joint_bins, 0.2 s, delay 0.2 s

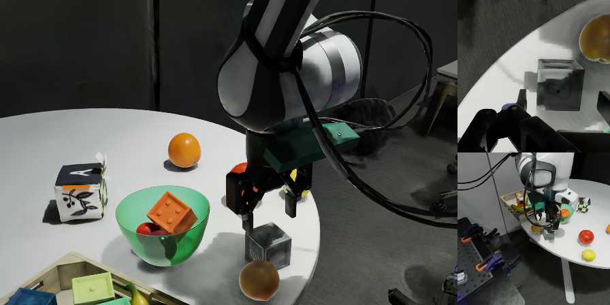R joints 6 26 -19 -133 20 156 2, 491 -133 79, -2 -1 -100, 51 86 -2, 78. Camera 197 559 576, 42 -79 -45, -88 -47 0

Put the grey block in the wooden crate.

125 131 132 128 130 134 126 224
